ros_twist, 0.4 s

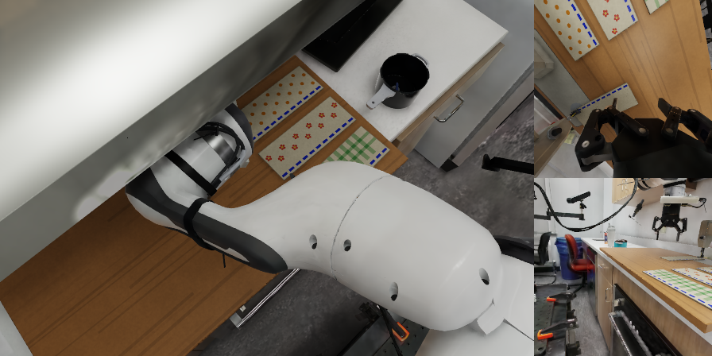R 649 29 137, 0 0 -100, -86 51 0, 88. Camera 325 141 907, 28 -26 -93, -68 -73 0

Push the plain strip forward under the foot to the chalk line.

finished: true
